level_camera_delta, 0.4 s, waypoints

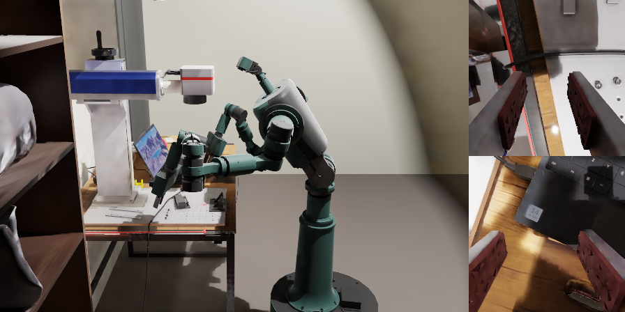R -131 764 1981, -39 90 -17, -34 3 94, 44. L -282 744 1535, -35 94 5, 21 3 98, 26. Base. Head 17 64. Camera 855, 0 34 94, 100 0 0

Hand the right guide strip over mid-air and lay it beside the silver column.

R500500500500500500499 L506498493500500500500 E500500
